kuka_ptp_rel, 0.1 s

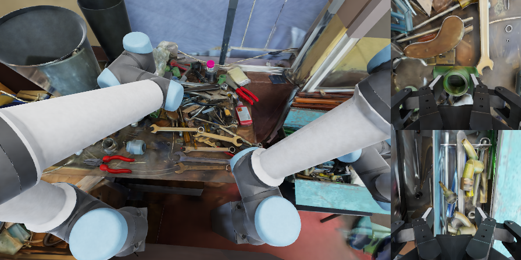R joints -261 -70 131 -150 -90 17, 202 -640 -22, 0 0 -100, -99 13 0, 60. L joints -208 -85 119 -125 -90 76, 469 130 119, 0 1 -100, -97 24 0, 38. Camera 18 1 706, 47 -5 -88, -7 -100 3

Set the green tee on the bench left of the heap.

R: GRIP(59.7)
L: PTP_REL {A1 -0.03, A2 0.02, A3 0.02, A4 -0.06, A5 0.00, A6 -0.01}
L: GRIP(0.0)
